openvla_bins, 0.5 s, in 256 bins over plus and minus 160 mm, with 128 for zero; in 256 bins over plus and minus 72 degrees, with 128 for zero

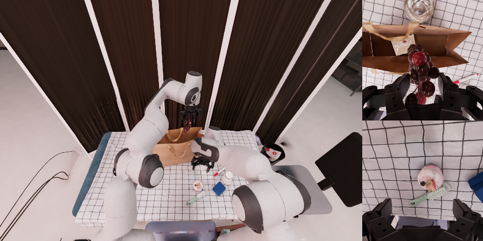R 129 329 1021, -18 87 45, 98 17 7, 85. L 56 1 993, -3 71 70, 97 -13 18, 41. Camera 1129, 3 -70 -71

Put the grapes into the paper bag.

129 168 154 122 145 129 254 129 123 132 128 126 130 2
